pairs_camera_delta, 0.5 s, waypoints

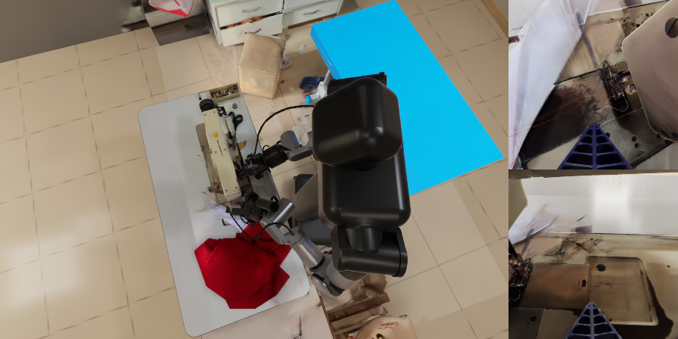R -74 26 1137, -85 44 29, -37 -89 25, 0. L -51 152 1090, -51 -4 86, 5 -100 -2, 0. Camera 1123, 0 -27 -96

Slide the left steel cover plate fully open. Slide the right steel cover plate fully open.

R: position x=-4 y=+23 z=+4 rotation rx=+0.1 ry=+0.5 rz=-0.3 | L: position x=-5 y=-5 z=+21 rotation rx=-0.2 ry=-0.1 rz=+0.1
